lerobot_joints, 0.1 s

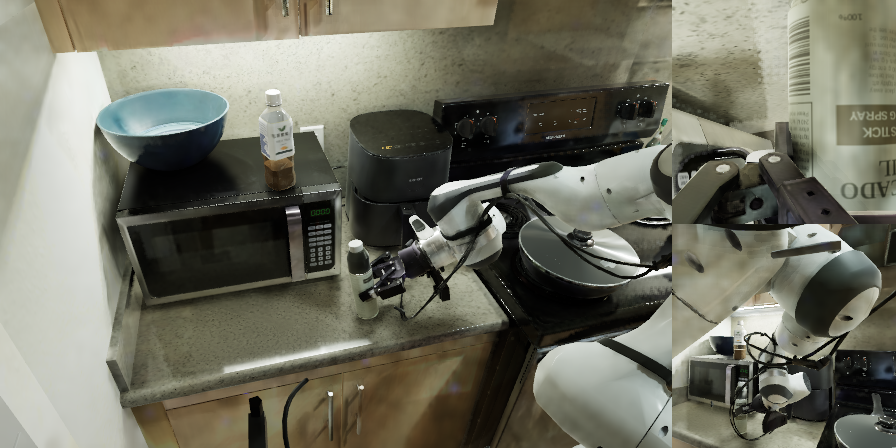R joints -63 53 64 -128 28 147 -110, 535 181 26, 4 87 -50, -98 13 15, 54. Camera -192 411 770, 79 -18 -59, -22 -97 0
{"j1.pos": -62.7, "j2.pos": 52.6, "j3.pos": 63.6, "j4.pos": -128.4, "j5.pos": 27.7, "j6.pos": 147.1, "j7.pos": -110.3, "grip.pos": 61}

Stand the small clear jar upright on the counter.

{"j1.pos": -63.2, "j2.pos": 61.1, "j3.pos": 64.5, "j4.pos": -123.7, "j5.pos": 25.3, "j6.pos": 144.8, "j7.pos": -118.8, "grip.pos": 16}
